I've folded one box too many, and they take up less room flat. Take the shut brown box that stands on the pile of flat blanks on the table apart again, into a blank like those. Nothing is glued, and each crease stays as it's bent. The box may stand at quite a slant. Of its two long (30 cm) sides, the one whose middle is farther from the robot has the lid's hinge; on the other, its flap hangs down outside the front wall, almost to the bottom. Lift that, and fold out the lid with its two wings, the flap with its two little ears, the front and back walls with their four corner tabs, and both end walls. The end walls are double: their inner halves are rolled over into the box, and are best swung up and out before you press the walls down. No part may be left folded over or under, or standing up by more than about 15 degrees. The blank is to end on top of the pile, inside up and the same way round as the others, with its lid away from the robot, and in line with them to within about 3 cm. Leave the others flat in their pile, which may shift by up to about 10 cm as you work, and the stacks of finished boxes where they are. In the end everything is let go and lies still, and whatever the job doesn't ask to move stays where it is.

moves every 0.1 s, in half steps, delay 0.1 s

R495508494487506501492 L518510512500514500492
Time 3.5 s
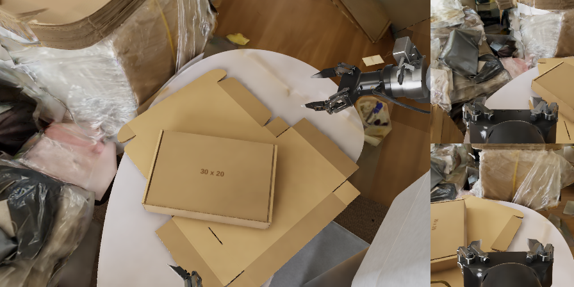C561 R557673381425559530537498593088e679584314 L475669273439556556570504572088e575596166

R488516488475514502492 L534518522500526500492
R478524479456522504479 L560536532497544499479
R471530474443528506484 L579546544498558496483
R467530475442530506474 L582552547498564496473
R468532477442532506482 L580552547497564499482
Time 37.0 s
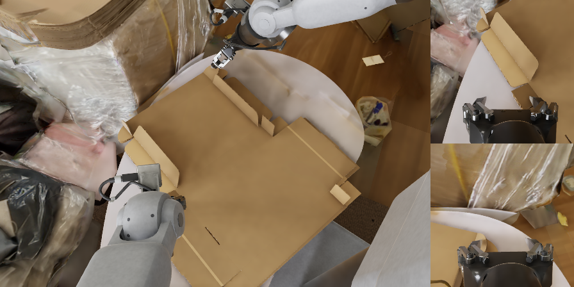C561 R509705436465587535559492580087e609592384 L469706321487590541599507515088e468591214

R517530508e486496504 L487518495
R502512504 L496504506
R501504502 L498500505e495494509
R494484496 L506482508e489484509
R490468491 L510466513
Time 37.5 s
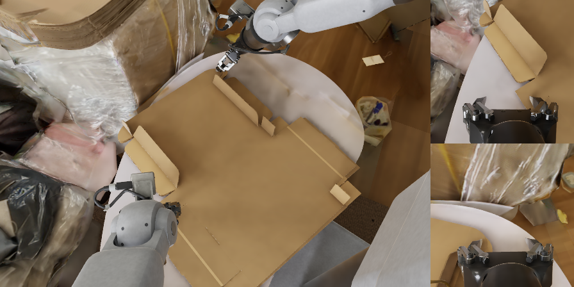C561 R511710437466587535559491580087e608592385 L467709320487590541599508515088e467590216

R451466478 L537462543
R418474464 L555468570
R399480451 L576474587e500512570
R407482458 L576478582e499506577
R448490482 L543482553
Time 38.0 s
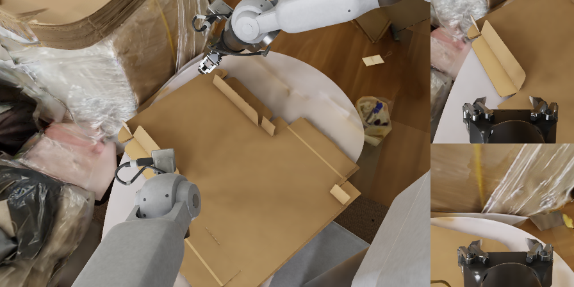C561 R494703428466587535559491580087e601593384 L479704332486590540598508516088e466590225

R482496495e482494504 L516486526
R506500508e496490506 L496492506
R502498505 L498492505
L498494505
L499494507
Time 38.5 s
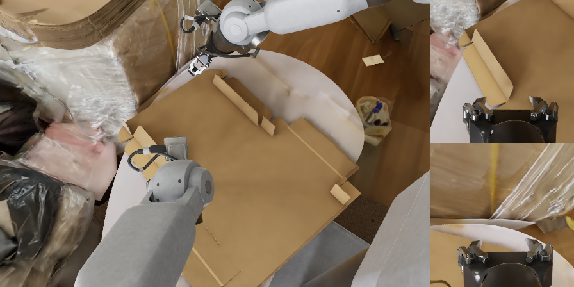C561 R492702428465587535559491580087e597593384 L481703334487590541599508515088e466591229

L501494506
L502494505
L502496504
hold
hold
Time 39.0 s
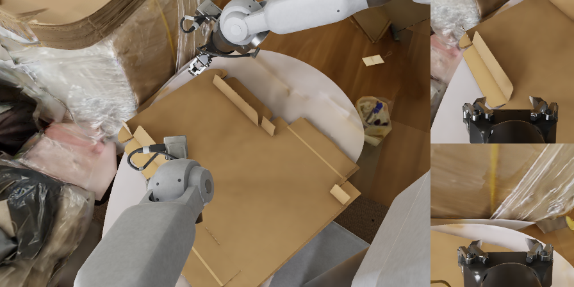C561 R492702428465587535559491580087e599593384 L481703335487590542599508515088e466591230

hold
R516502482 L489500514503494501500
R532502464 L476500526503488501500
R553504433501500502500 L459502545505478502500
R564502412 L445504557508472503500e508508551
R573506398499500503500 L441506564508470503500e511508559
R571502398500500504500 L435504562505472506500
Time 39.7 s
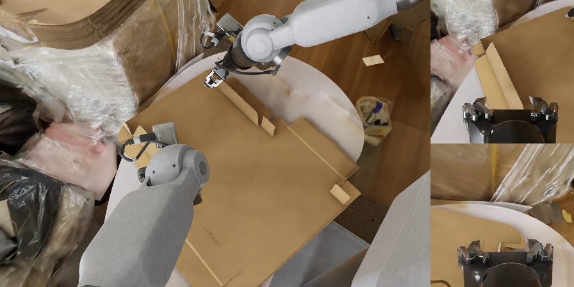C561 R507703414465586538561490579087e612592384 L471702347477587543594508534088e468593236

R569502428 L434504538504478505500
R571502458 L435506511503482503500
R571500512 L426508472501490502500
R570504539 L426508447
R556516547 L432522445
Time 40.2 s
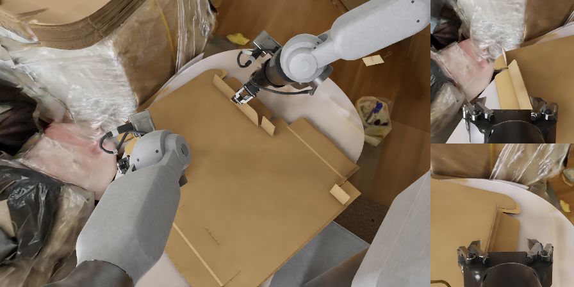C561 R525704409464586537561492579087e625588383 L455703348470585543589508545088e469594240

R542534536e518504492 L451536458
R524536515e506516489 L479536478
R513526510 L487532482
R499510503 L497518493
R498504501 L503508497
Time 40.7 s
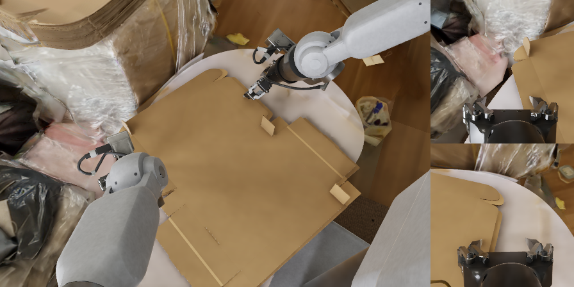C561 R531710413464586537561491579087e629587383 L448709343470585543589509545088e468593237

R494484496 L508488503
R487468490 L514470507
R461464462 L538466542
R440470435 L561472573
R465482411496492502500 L543484597509504500500
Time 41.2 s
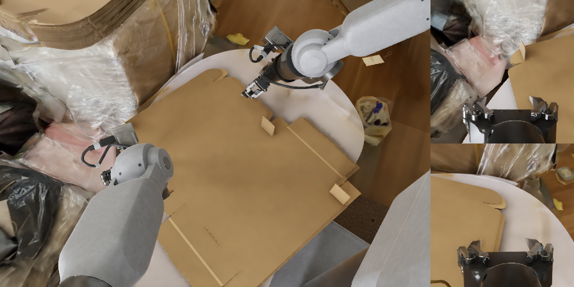C561 R528705410465586538561490578087e629586383 L452704347469585542588510546088e468593239

R502488411495486498500 L495492592513506505500
R546498416495480494500 L438502578515506509500
R556502409494476492500e545480493 L424502586517508510500
R567504424494478492500e547476492 L414506567516506511500
R563502435493480494500 L415508549514504511500
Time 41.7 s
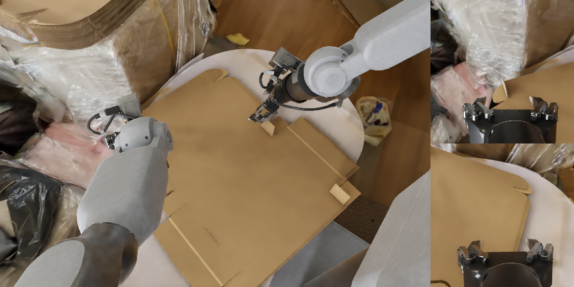C561 R533704389464588530548491587087e633584382 L448702372469577556591507540088e473594253

R563500489497488497500 L416510498506502508500
R563504524 L420510457
R554518542 L433522447
R543534533 L448534457e508518488
R525534517 L479538477e517524499
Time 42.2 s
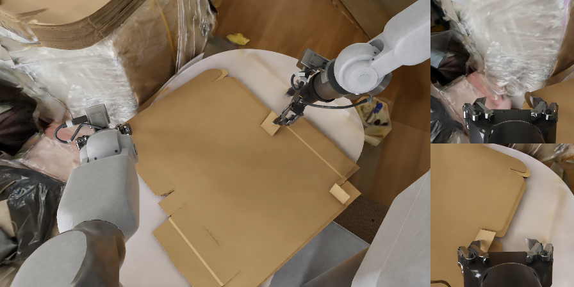C561 R547706389463589525542492590087e641576382 L430704370467573560592509539088e473594255

R514526511 L492534486
R501514502 L499516498
R500506500 L499506498
R494486496 L504486500
R489468490 L511468506
